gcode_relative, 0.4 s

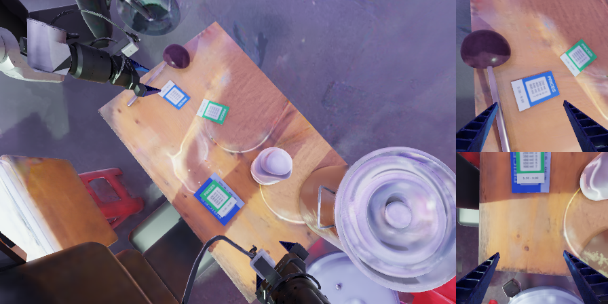R 253 -170 174, -4 26 -97, 99 10 -1, 96. L 335 498 109, 59 -24 -77, -16 -97 17, 97. Camera 306 74 761, 9 9 -99, 75 -66 1

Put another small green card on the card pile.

T1 G91 G1 X1.5 Y-2.0 Z1.4 A0.0 B-0.1 C-0.1 S95.7
T2 G91 G1 X0.9 Y-0.8 Z-0.7 A0.1 B0.0 C-0.5 S98.1
